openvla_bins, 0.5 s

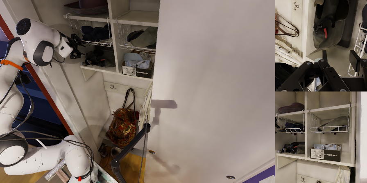R -341 -257 822, 25 -4 97, 8 -100 -6, 44. Camera 575, 0 -75 -66

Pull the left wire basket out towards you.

126 99 132 135 128 138 129
